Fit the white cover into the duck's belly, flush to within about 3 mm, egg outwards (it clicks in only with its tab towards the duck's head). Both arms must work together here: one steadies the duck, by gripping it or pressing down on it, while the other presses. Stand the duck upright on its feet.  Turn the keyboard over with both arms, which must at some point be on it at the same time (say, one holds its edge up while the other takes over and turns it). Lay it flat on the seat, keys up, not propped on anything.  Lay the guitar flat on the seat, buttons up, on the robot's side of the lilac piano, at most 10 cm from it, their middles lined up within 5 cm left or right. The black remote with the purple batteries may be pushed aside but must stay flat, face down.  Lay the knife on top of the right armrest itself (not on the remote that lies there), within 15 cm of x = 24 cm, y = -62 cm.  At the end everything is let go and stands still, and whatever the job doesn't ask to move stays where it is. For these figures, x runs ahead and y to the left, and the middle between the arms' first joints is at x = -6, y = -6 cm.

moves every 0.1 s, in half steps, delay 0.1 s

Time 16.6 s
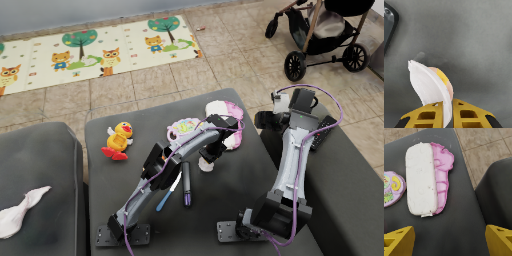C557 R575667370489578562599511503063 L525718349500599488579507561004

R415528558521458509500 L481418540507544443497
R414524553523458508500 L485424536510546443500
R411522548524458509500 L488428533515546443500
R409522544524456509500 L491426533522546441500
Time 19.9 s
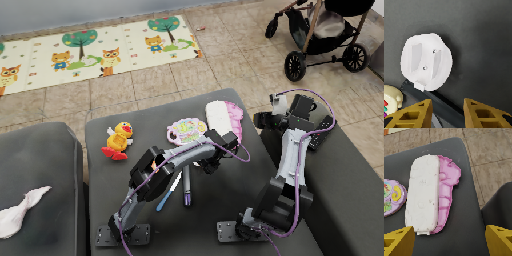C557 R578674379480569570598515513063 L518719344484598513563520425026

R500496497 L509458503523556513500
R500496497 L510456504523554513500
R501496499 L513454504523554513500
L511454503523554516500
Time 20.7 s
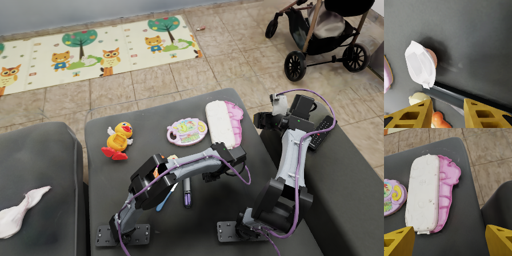C557 R578674378481569570598515513063 L520717340477592531516535408026

L506464514514508494500
L507464513513506493500
L506464511513504493500
L509466511510502493500
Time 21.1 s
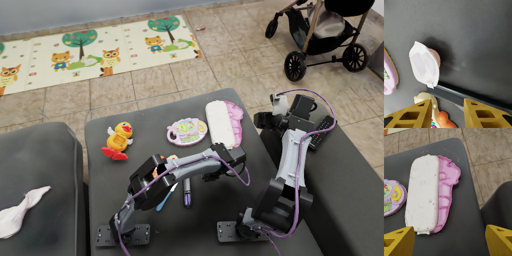C557 R578674378481569570598515513063 L520715341478591534512537408026

L507480507507502496500
L506494503
L504500501
L504500498
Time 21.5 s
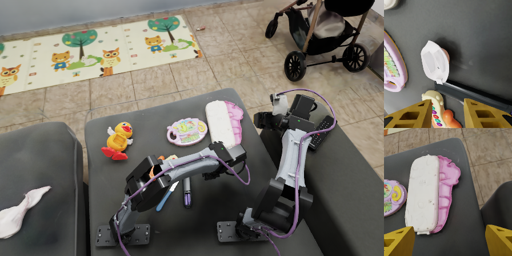C557 R578674378481569570598515513063 L520712342480590538512540409026

hold
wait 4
L497514506
L495528511500502503500
L492538514
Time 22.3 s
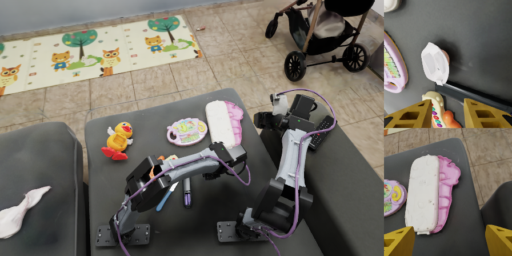C557 R578674378481569570598515513063 L521712342481590538512541410026

L486544515500502506500
L485546516499502507500
L485546519499502507500
L482548522499500507500
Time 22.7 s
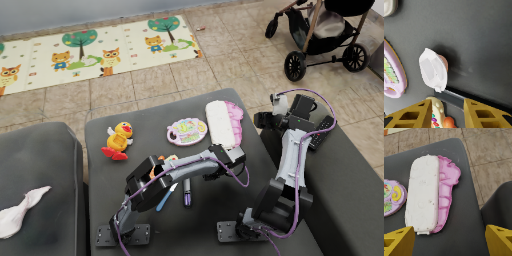C557 R578674378481569570598515513063 L521715343482590539510542410026

L481552520500500508500
L482546516499500510500
L483546515497500509500
L483548515496500510500
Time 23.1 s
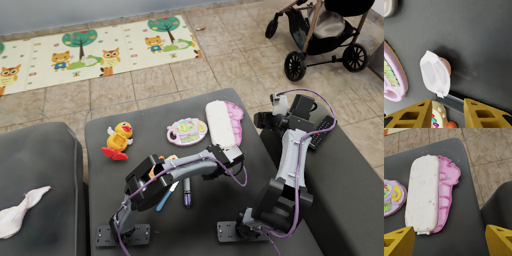C557 R578674378481569570598515513063 L521717345483590541509543410026

L479552513496498510500
L476556513496498513500
L476556513496500513500
L476556513496500513500
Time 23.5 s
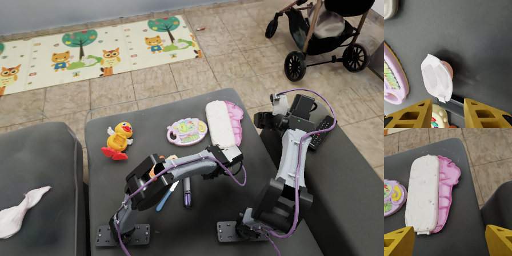C557 R578674378481569570598515513063 L521719346483589542508544410026

L479550511495498511500
L479544508495498511500
L480540506495498509500
L482538505495498509500
